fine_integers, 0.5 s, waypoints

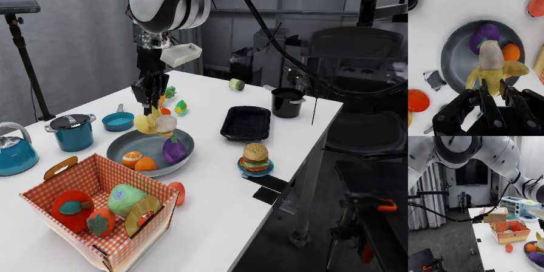R 699 -263 154, 12 3 -99, 30 95 7, 26. Camera 464 398 458, 12 -86 -49, -99 -13 -3
69861,-26317,15393,4645,29869,794,2575

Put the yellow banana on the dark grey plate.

70175,-33256,11705,4233,30612,-119,0
